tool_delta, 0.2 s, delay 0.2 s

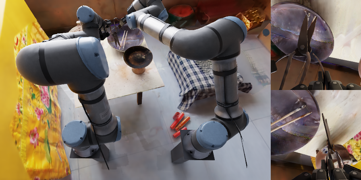R -102 684 879, -65 76 5, -43 -32 -85, 8. L -202 690 855, 10 77 63, -93 29 -21, 8. Camera 918, -1 87 50, 100 1 0

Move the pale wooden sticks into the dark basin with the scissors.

R505530508495510504492 L518521481499510492492
